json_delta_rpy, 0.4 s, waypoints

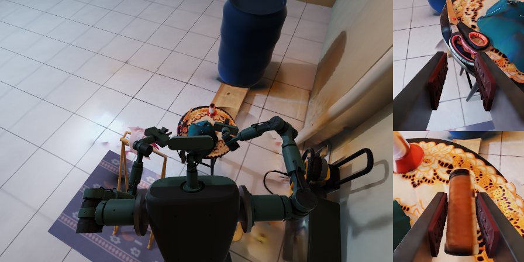R 589 -216 73, 69 -14 -71, -27 -96 -8, 21. L 526 163 103, 61 -50 -61, -63 -78 0, 21. Camera -110 -21 1241, 49 0 -87, -3 -100 -2

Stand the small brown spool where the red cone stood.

{"right": {"position": {"x": -10.6, "y": -20.5, "z": 0.6}, "rotation": {"roll": 2.3, "pitch": -0.4, "yaw": -1.5}, "grip": 0.12}, "left": {"position": {"x": -0.3, "y": -0.1, "z": -0.2}, "rotation": {"roll": 0.1, "pitch": 0.0, "yaw": 0.0}}}
